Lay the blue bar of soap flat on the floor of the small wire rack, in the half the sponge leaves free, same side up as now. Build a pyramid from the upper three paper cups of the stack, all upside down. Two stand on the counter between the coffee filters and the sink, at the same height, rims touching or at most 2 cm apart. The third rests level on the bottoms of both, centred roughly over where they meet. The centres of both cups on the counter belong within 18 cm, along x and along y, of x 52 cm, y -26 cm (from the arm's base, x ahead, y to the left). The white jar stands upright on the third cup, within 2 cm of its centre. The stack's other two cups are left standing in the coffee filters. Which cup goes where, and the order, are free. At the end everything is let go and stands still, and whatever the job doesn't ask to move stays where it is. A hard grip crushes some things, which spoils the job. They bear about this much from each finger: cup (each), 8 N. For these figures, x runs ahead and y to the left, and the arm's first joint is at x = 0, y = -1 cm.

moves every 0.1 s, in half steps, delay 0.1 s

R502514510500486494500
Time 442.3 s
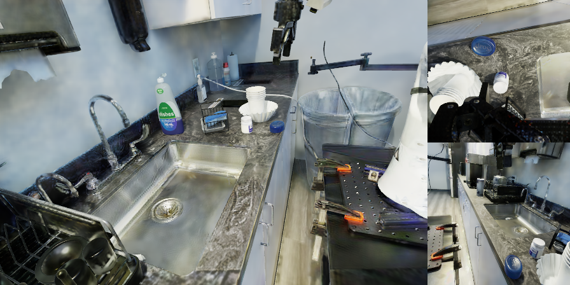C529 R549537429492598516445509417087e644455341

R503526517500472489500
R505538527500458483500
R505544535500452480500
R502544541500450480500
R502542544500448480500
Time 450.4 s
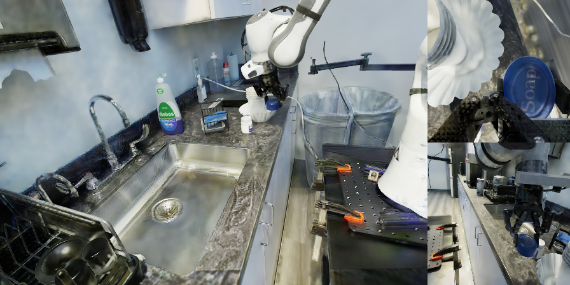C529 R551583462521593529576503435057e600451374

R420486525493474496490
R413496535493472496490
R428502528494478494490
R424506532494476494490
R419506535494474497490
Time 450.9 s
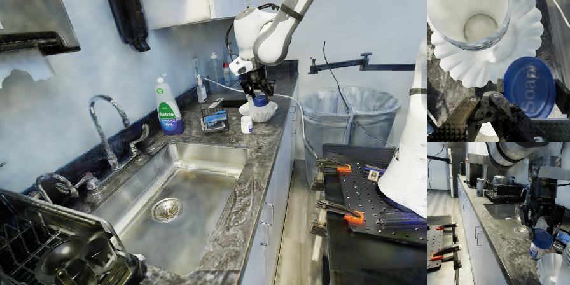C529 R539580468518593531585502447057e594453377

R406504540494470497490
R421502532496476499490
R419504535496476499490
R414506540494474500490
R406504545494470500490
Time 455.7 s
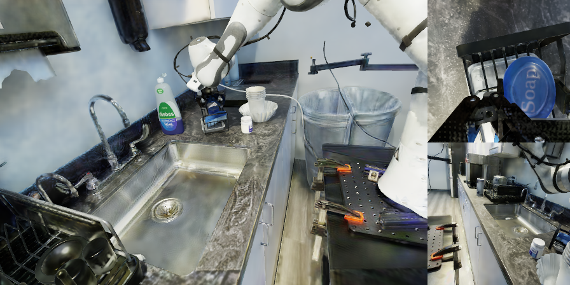C529 R488597499505594533600498491057e561487401

R490518507
R492520506
R492516506
R492510506
R492504506
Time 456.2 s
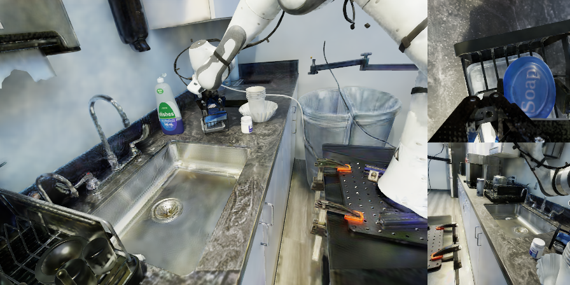C529 R488599499505594532600497491057e561489402

R492500506
R494500506
R497502503
hold
hold
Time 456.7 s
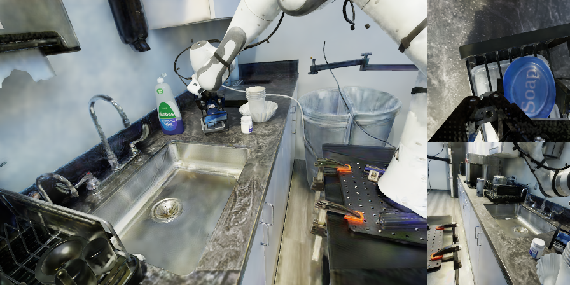C529 R487600500503594534600500491057e561489402

hold
R503500500501500499514
R503500500500500500509
R503500500500500500509
hold
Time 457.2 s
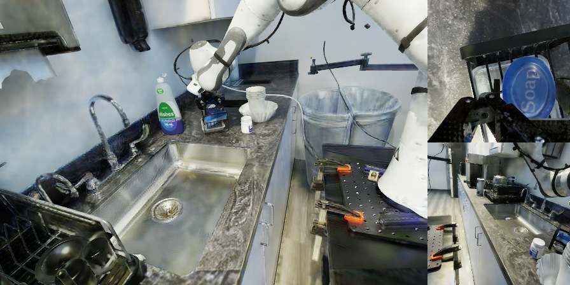C529 R486600500503594534600500491064e561489402

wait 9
R503452497
R504404496
R527394478499510499500
R553400457494520497500
R574422438491528497500
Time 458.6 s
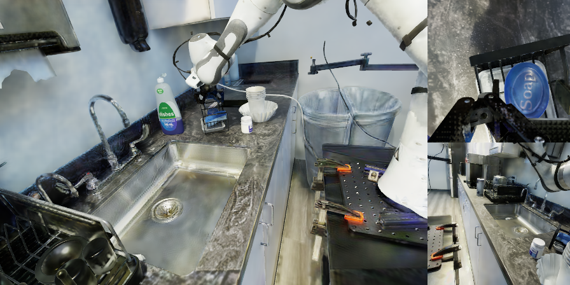C529 R486591501502594535599502489065e563485400

R588442426489534497500
R594452421489538497500
R589456428490536499500
R584456434486540503460
R580456441482544507460
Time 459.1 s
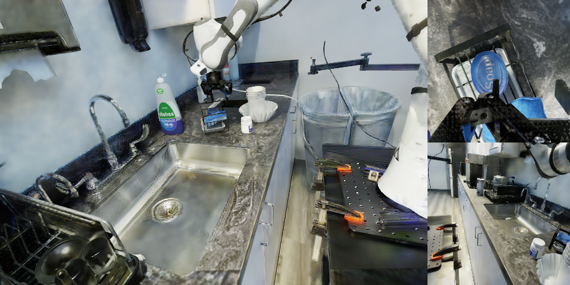C529 R498582492507595530595502470063e570473395

R576454445479548510461
R573454448478552514471
R570452451476552516481
R570452451475552517492
R569452452475552517500
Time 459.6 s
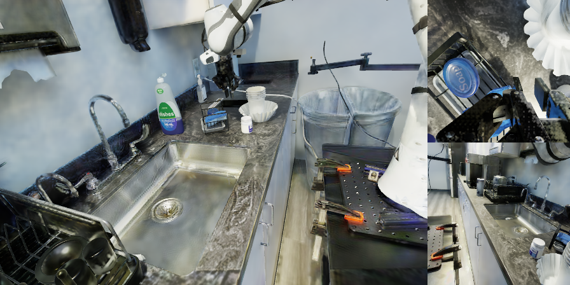C529 R509575486507598518582505443021e578466391

R566452452476552519500
R563454455476552519500
R562456459476552519500
R559458468475550520500
R555460475475550520500
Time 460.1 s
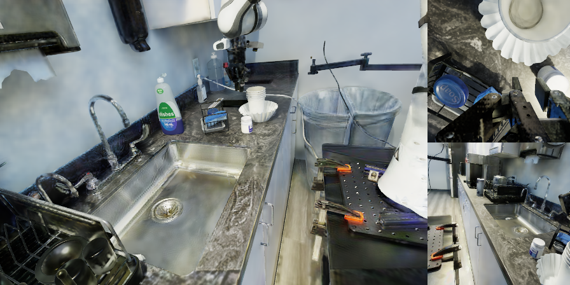C529 R520569481499600505559505420023e586460388

R551464485476552516500
R545468494476552510500
R538470501476552505500
R533472507477554500500
R527472521479554499500
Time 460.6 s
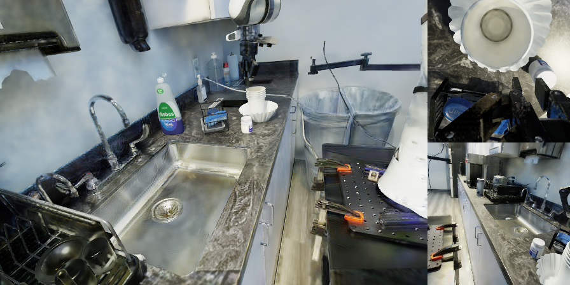C529 R530565481493600495531498405023e591458387

R523474531479554499500
R519480544477554498500
R518488553477554498500
R517492561477554498500
R514494563479552496500
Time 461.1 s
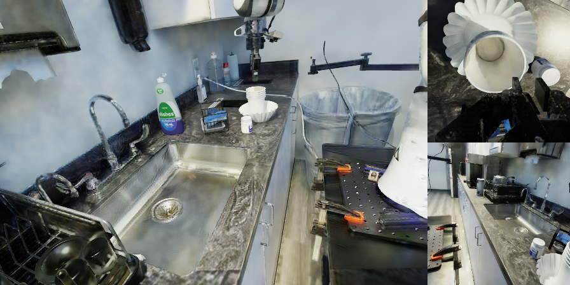C529 R538561487492599488496487401023e591460391

R511492563479552496500
R507490559479548496500
R501490548483536497500
R496496541486526500500
R492502534489518500500
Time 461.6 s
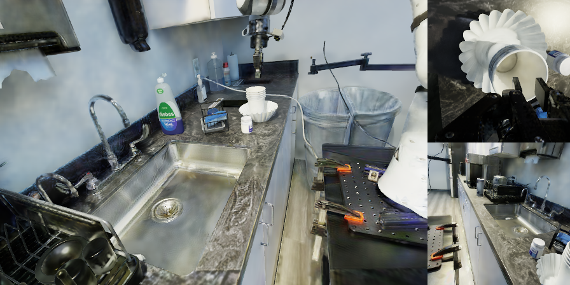C529 R543561496491598481467479408023e589466399

R492504528490514502500
R492502526493510502500
R493502521493508502500
R492500520493508502500
R493498518492508503500
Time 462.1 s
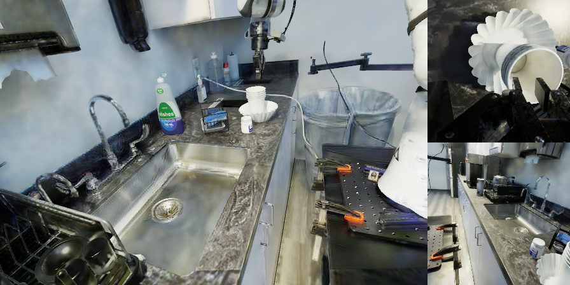C529 R544564500490597479459477412023e587469403

R492498517492508503500
R490494513494504503500
R489492509494502503500
R485490504494500503500
R484490502494500503500
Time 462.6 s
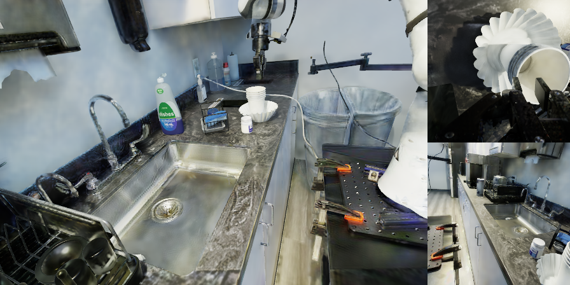C529 R545565502490597479456476413023e587471406

R486490503
R487492504
R493494504
R494498503
hold
